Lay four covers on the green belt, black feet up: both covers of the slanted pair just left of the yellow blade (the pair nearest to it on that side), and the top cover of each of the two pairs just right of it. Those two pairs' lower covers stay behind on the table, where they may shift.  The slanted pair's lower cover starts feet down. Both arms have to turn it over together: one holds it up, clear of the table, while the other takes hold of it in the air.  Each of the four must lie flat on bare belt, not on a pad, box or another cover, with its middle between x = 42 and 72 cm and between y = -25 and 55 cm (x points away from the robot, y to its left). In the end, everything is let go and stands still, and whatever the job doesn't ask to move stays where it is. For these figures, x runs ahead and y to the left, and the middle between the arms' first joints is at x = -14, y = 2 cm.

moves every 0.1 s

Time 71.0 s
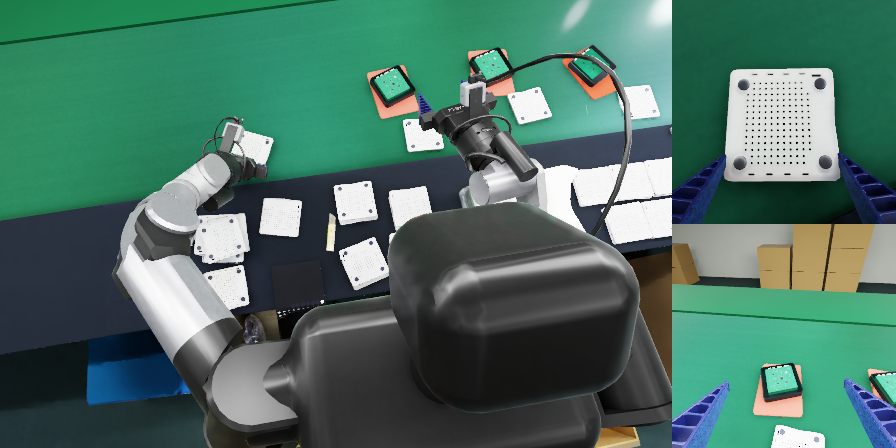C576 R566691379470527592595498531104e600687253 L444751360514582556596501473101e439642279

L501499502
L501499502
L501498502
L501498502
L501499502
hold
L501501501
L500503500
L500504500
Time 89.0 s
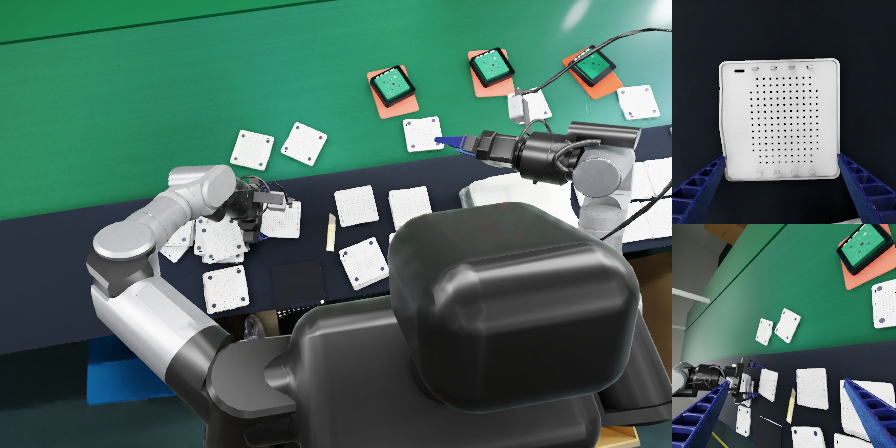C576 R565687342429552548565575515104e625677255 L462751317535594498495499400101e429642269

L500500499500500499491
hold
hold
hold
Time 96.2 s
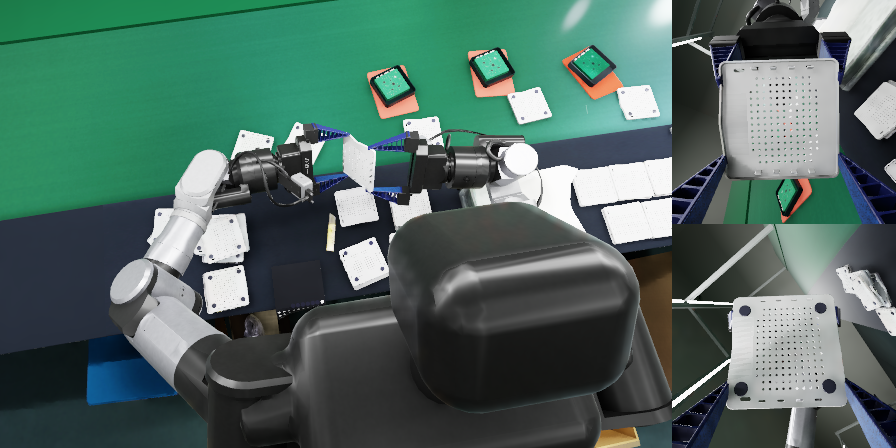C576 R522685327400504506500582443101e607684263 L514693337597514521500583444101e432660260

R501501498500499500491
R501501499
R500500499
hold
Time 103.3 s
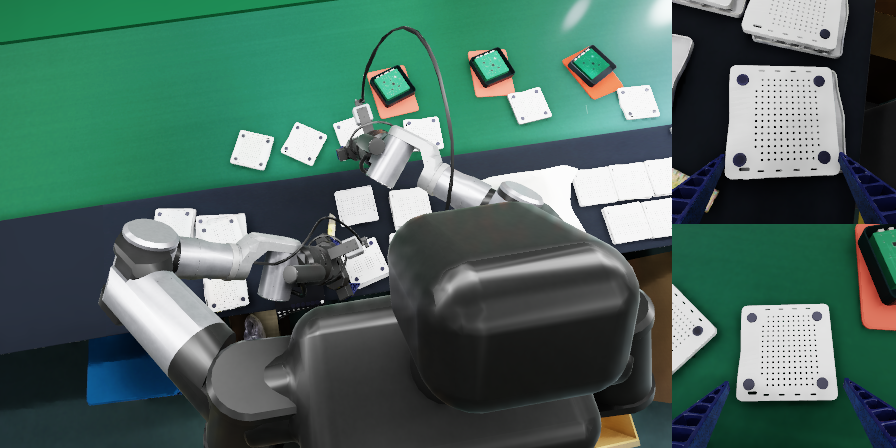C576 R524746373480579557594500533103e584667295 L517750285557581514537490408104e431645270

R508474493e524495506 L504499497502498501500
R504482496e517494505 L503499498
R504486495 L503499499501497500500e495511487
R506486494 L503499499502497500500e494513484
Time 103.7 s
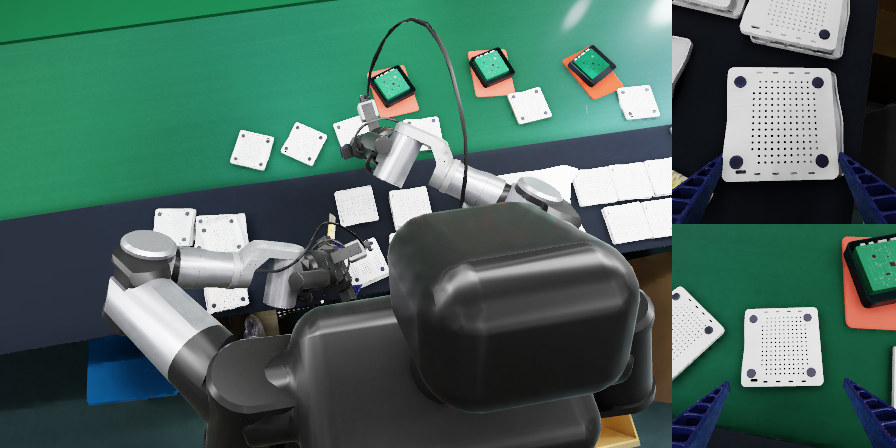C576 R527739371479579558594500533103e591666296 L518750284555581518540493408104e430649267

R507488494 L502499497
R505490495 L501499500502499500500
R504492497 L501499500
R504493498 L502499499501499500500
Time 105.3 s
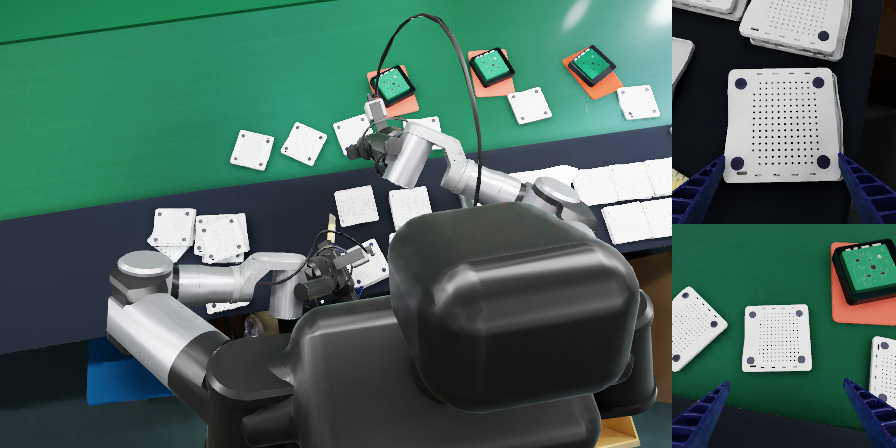C576 R530732367479579558594501533103e598665296 L519750284554581523542498409101e429654260

hold
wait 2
L500494500
L500488500
L499486502500496500490
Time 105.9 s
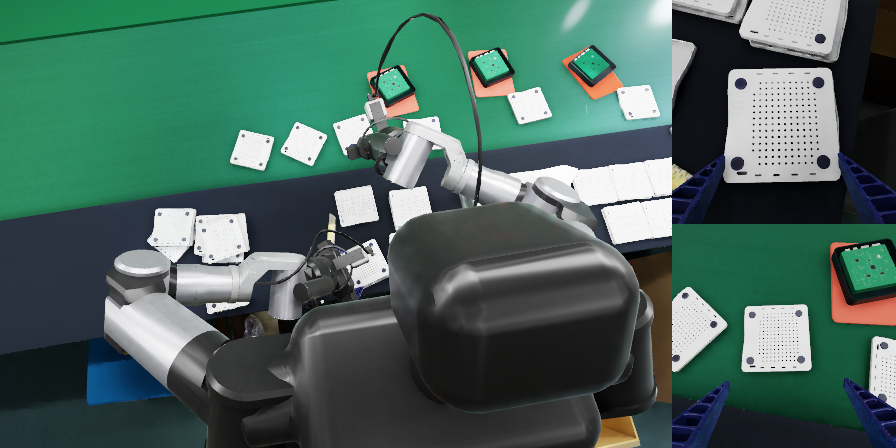C576 R530732367479579558594501533103e598665296 L519748283553582523543498410101e428653260

L498488504500492500490
L490486509500486500490
L481483514500482500490
L476485517501483499490
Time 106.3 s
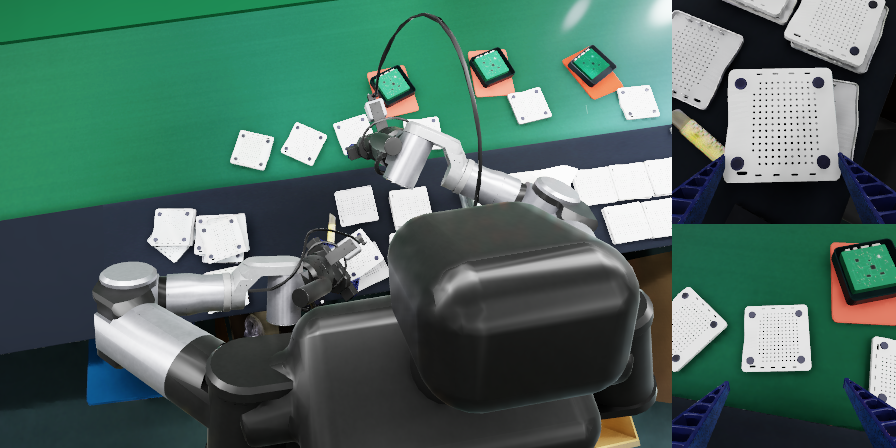C576 R530732367479579558594501533103e598665296 L513742288547582534561498420101e424652255

L474488519501486499490
L474491519500487500490
L474493520500488500490
L473494520500489500490
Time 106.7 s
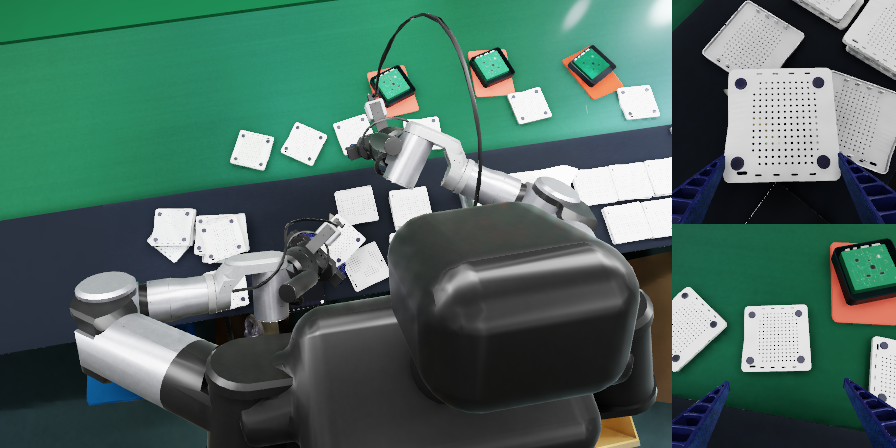C576 R530732367479579557594501533103e598665296 L501739295539582542574499433101e420648250

L471495521500489500490
L482496514500494499490
L481497514501494500490
L475497519501491500490e495493492
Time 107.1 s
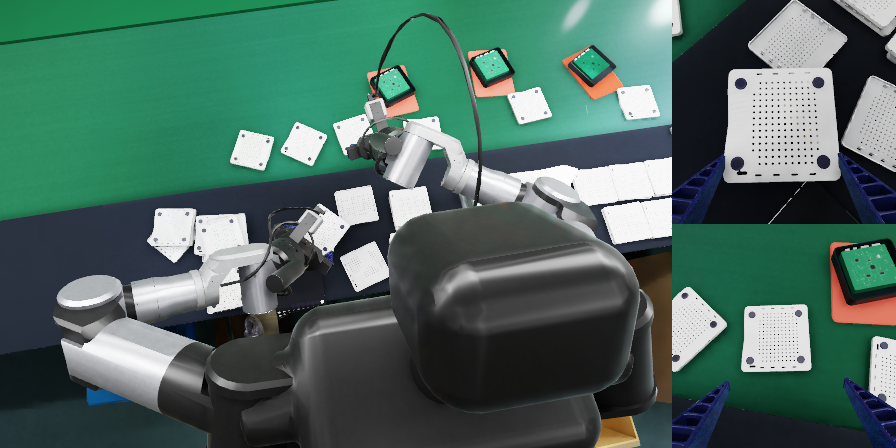C576 R530732367479579557594501533103e598665296 L492738302535582546581498442101e418644249

L469497523500490500490
L481498514500494500490
L481497516501494500490
L476497519501492499490
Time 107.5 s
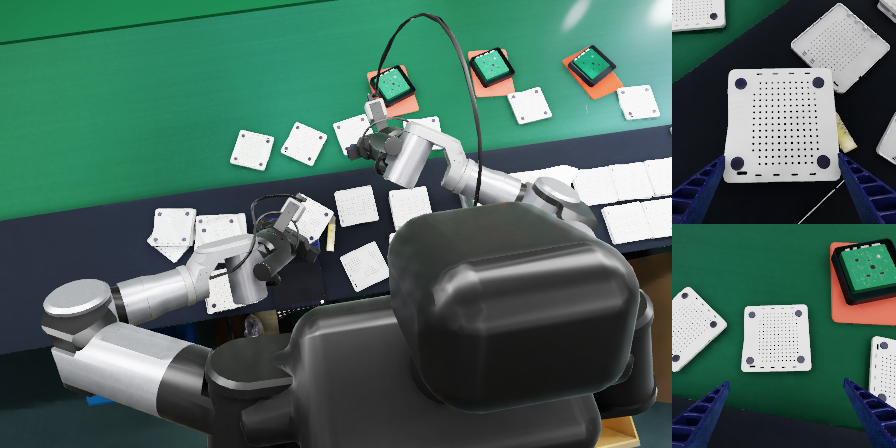C576 R530732367479579557594501533103e598665296 L482738308530582549587498450101e416641247

L468498523501491500490
L481498515500495500490
L481498516500494500490
L476498519501493500490
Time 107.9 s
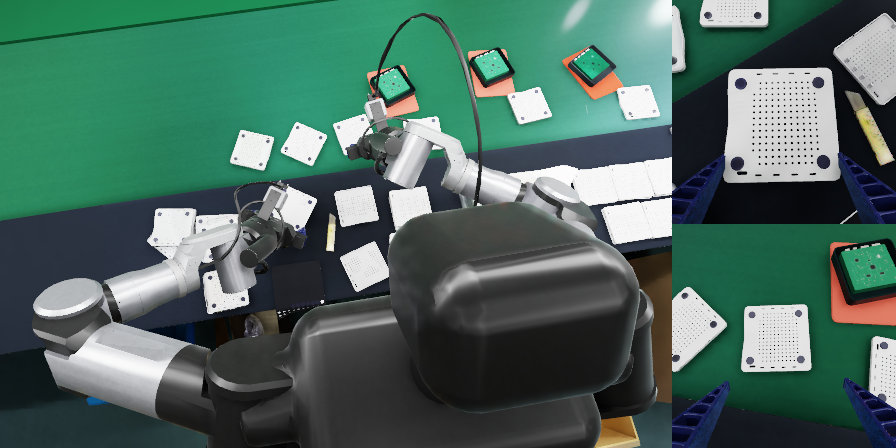C576 R530732367479579557594501533103e598665296 L473738315525582551591498459101e415638247

L468499523501491501490
L481498515501494500490
L481498516501494500490
L475500519500492500490
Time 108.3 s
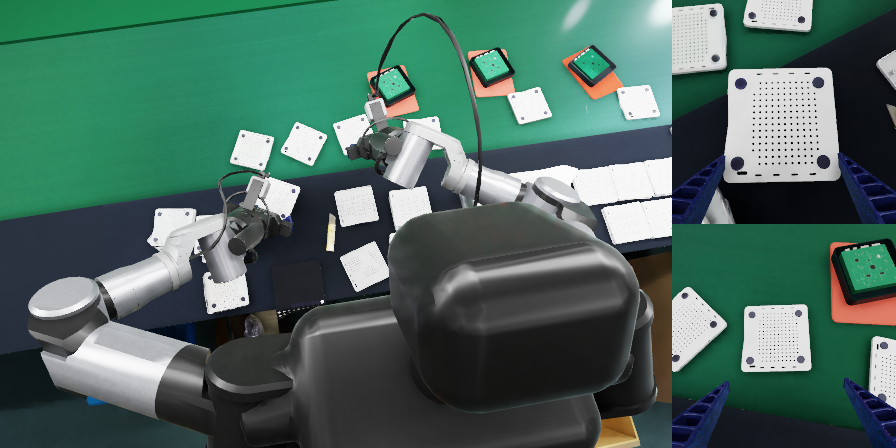C576 R530732367479579557594501533103e598665296 L463738321519582553595498468101e415637248

L468500523501491500490
L481499515501495500490
L481500514500495500490
L475501518500493500490
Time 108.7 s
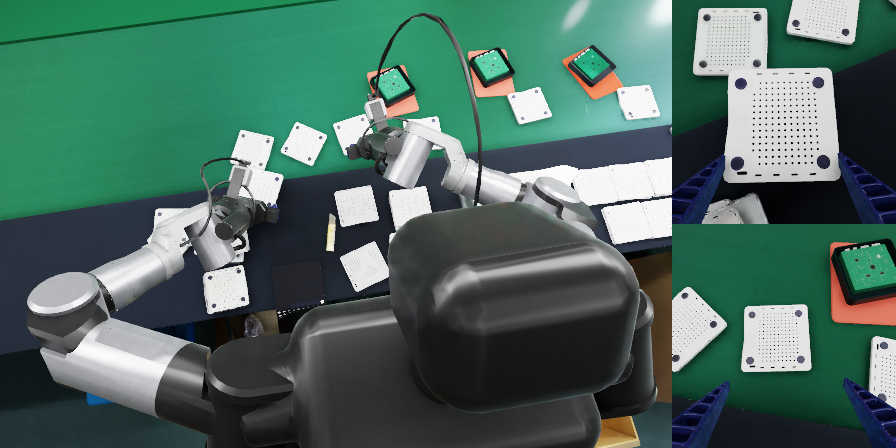C576 R530732367479579557594501533103e598665296 L453739328514582555598498478101e416636250

L469502522501491501490e502504503
L482501514501495500490e502505501
L482501514500495500490
L476502518500492500490
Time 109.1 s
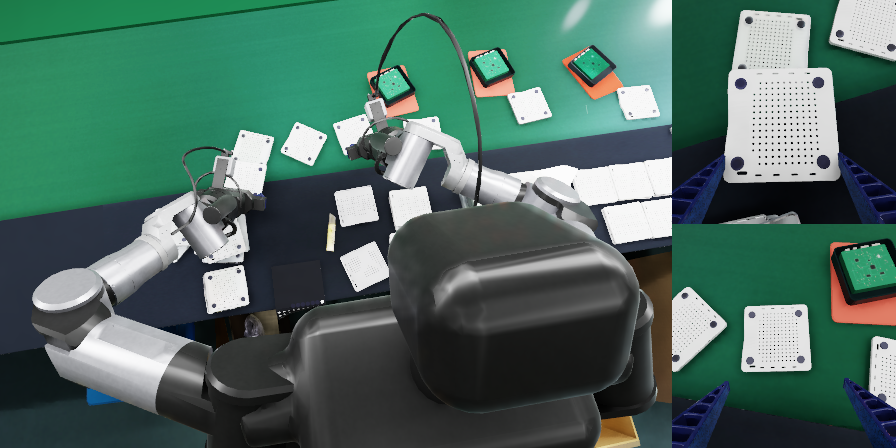C576 R530732367479579557594501533103e598665296 L443740335508582556599498488101e417637251

L470502522501491501490
L482502513500494500490
L481503514500494500490
L476505518501492500490
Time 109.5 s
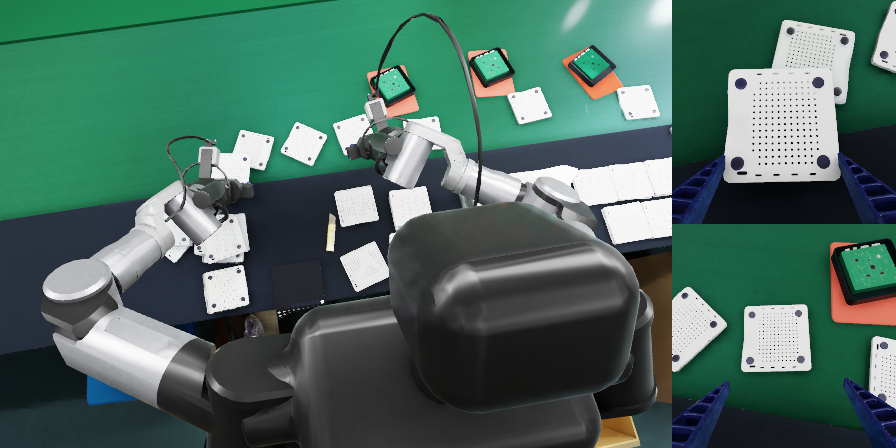C576 R530732367479579557594501533103e598665296 L434741341502582557600498499101e419639255

L469505521501490501490
L482503513500493500490
L482503514500492501490
L476508518500489500490
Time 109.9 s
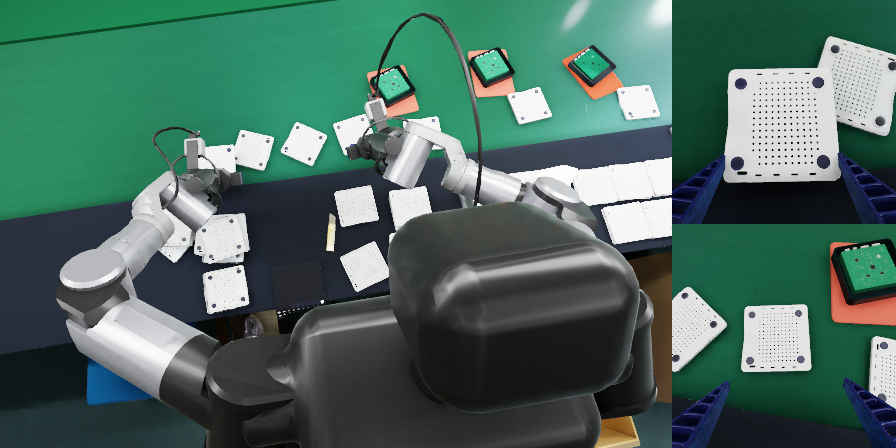C576 R530732367479579557594501533103e598665296 L425744348494582556599499512101e422641259

L473508519500488500490
L483503511501493501490
L488505508501493501490e508511504
L488509509500490500490
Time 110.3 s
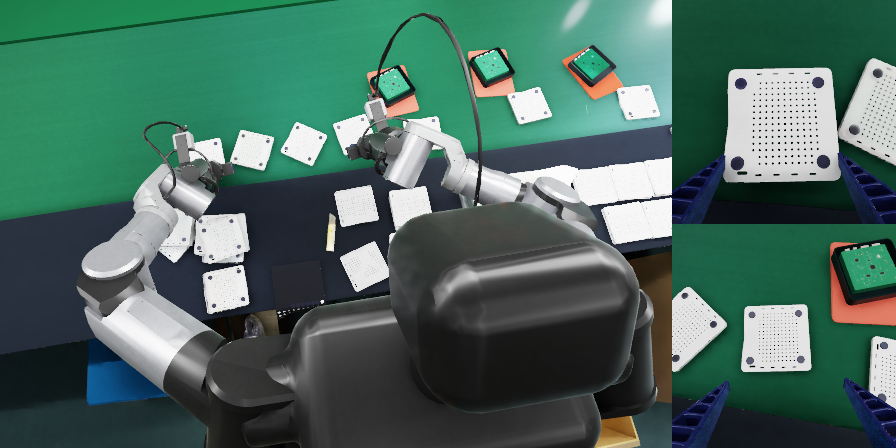C576 R530732367479579557594501533103e598665296 L417747352486582555597499525101e426646263

L488508509500490500490
L489505507500491500490
L494501505501495500490
L497503504501495500490
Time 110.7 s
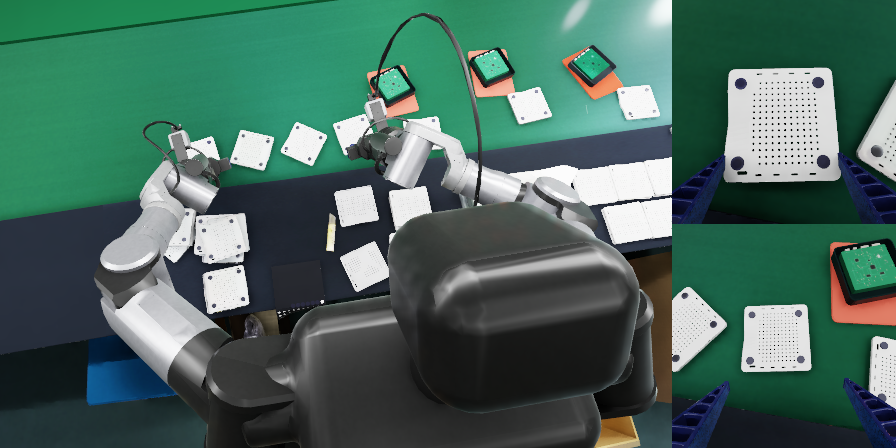C576 R530732367479579557594501533103e598665296 L414749354480582554594500535101e430649266

L498505503500493500490
L500505502500493500490
L499504503501497500490
L500505502
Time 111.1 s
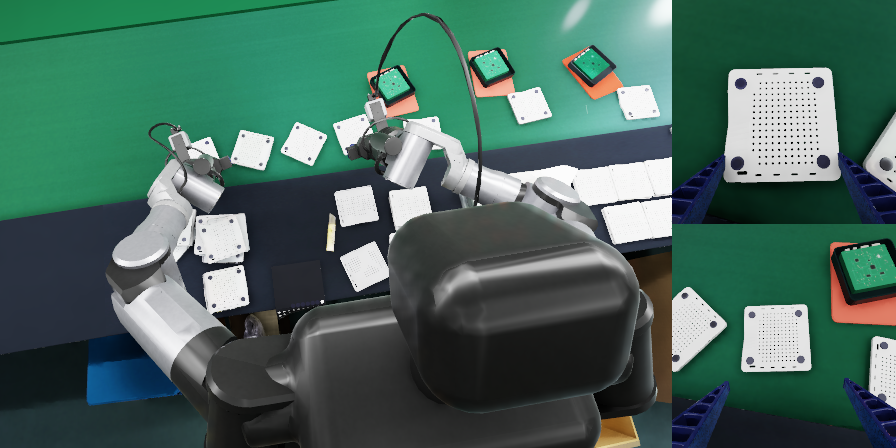C576 R530732367479579557594501533103e598665296 L413752355477582552591500541101e433652268

L500505501
L500505500
L500503501
hold
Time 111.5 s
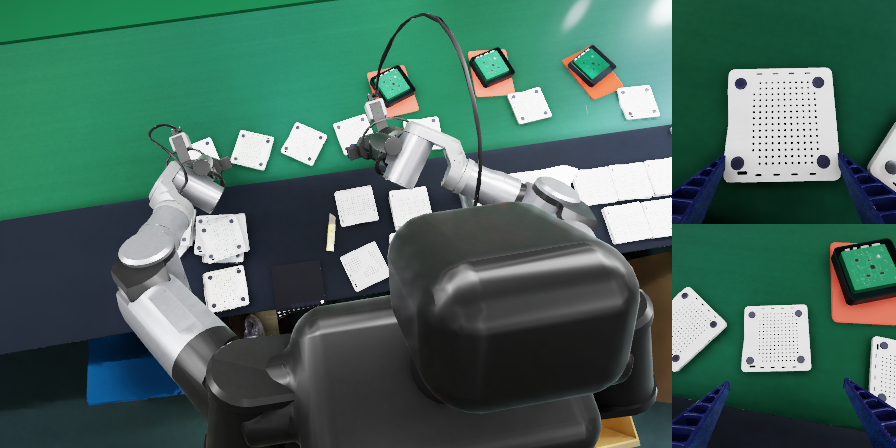C576 R530732367479579557594501533103e598665296 L413753355477582553591500541101e434653268

hold
hold
L501500500500500500514
L501499500
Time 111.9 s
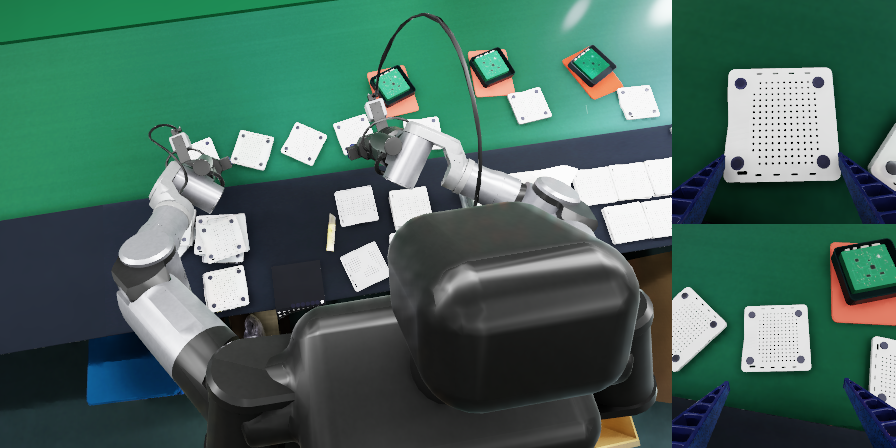C576 R530732367479579557594501533103e598665296 L413753355477582553591500541102e434653268

L501494500
L500488500
L500480499
L502475498
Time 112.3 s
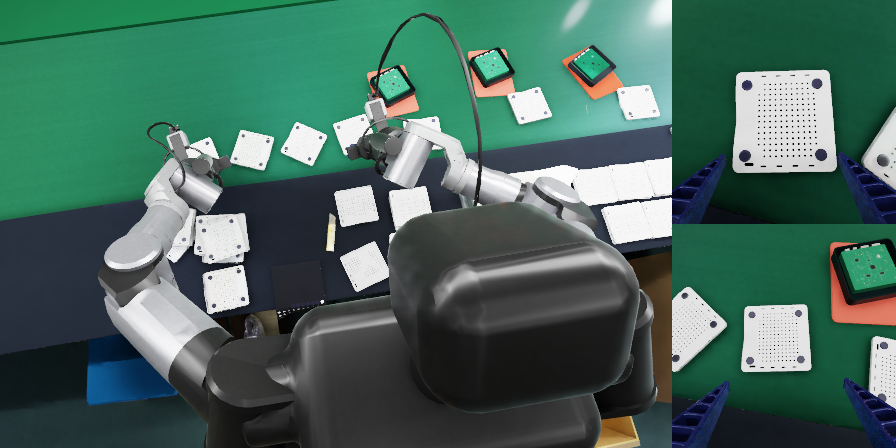C576 R530732367479579557594501533103e598665296 L413748354477582552591500541103e429648266

L504466489
L506458480
L508466480
L509477484
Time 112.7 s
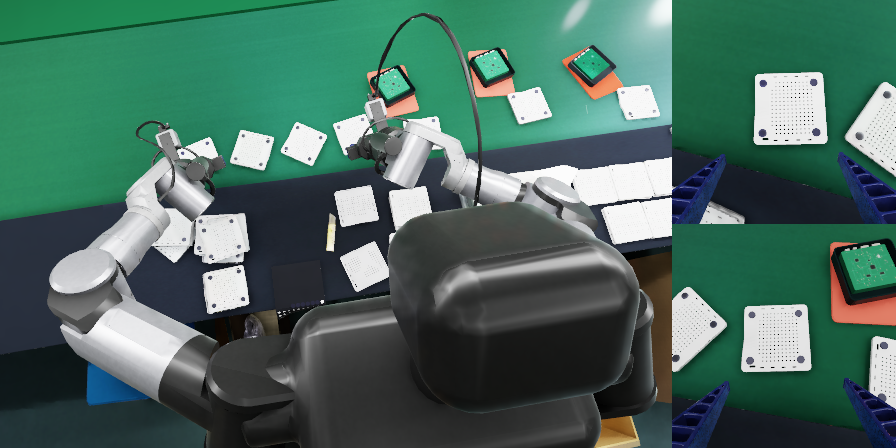C576 R530732367479579557594501533103e598665296 L414734347477582552591500541103e420638258

L505489491
L501495498
L500498501
L499498501
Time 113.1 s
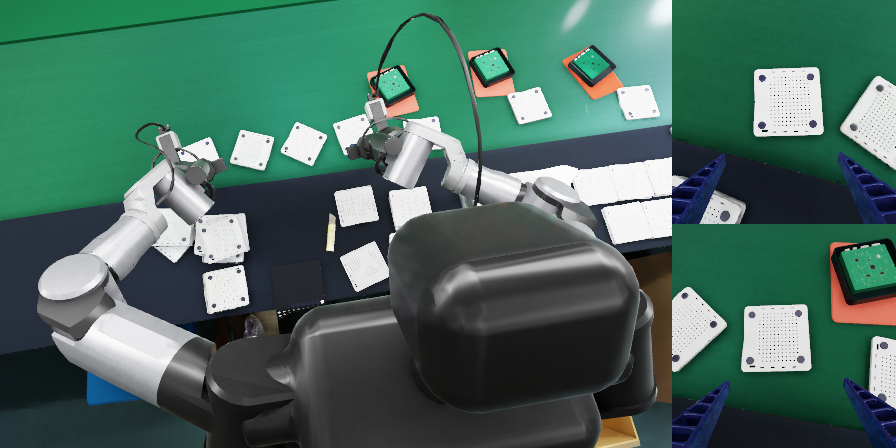C576 R530732367479579557594501533103e598665296 L415733345477582552592500540103e419636257

L499498501
L499498501
hold
hold
hold
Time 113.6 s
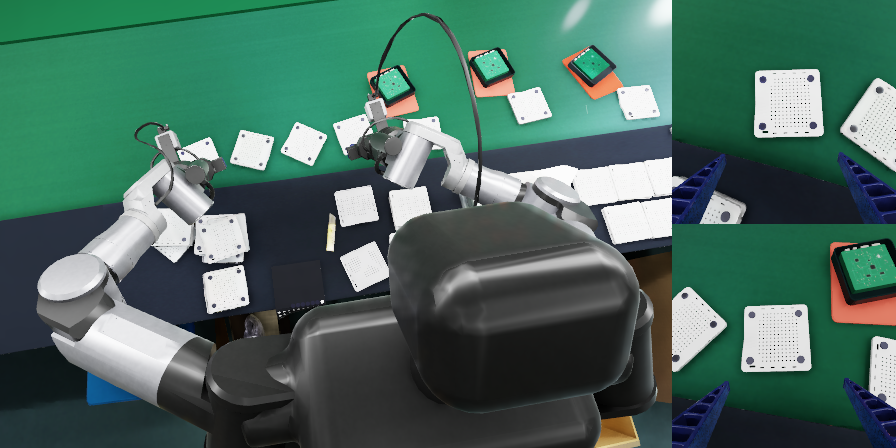C576 R530732367479579557594501533103e598665296 L415732345477582553591499541103e419636257

hold
hold
hold
hold
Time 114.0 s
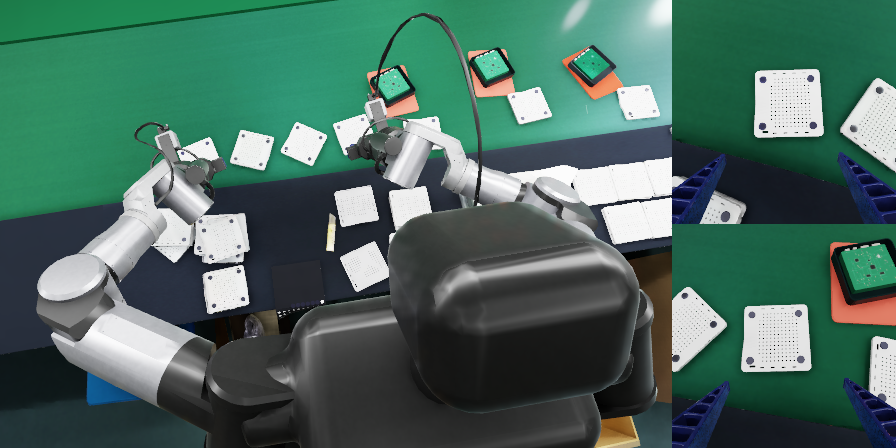C576 R530732367479579557594501533103e598665296 L415732345477582553591499541103e419636256

hold
hold
hold
hold
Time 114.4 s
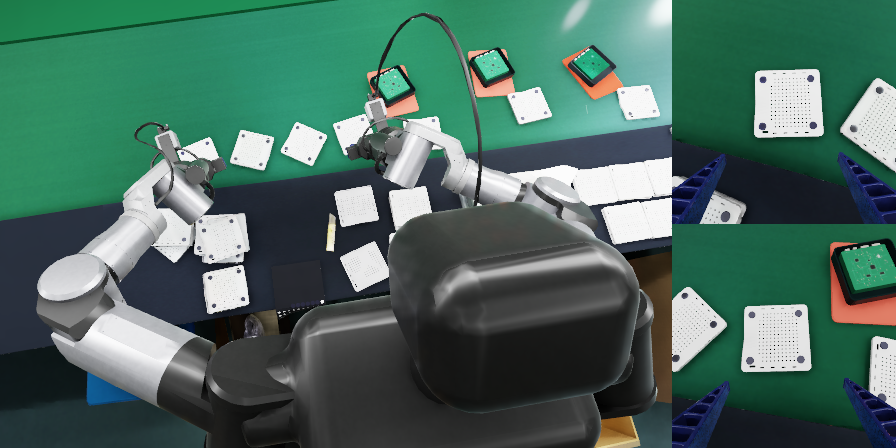C576 R530732367479579557594501533103e598665296 L415732345477582553591499541103e419636256

hold
hold
hold
hold
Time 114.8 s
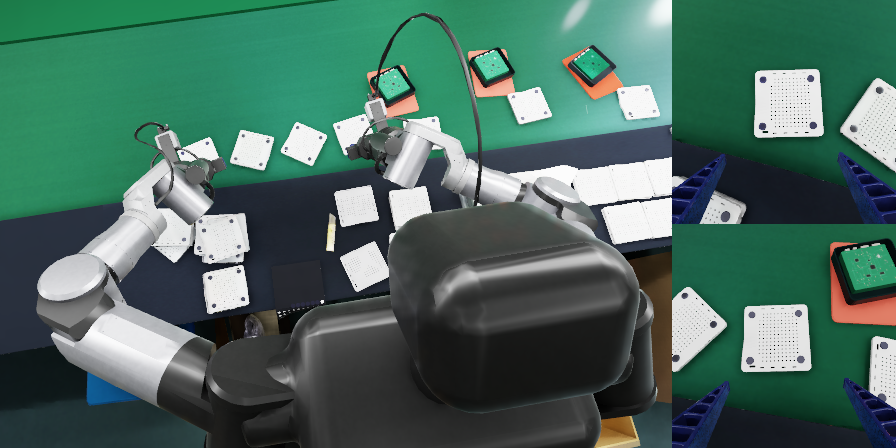C576 R530732367479579557594501533103e598665296 L415732345477582553591499541103e419636256

done
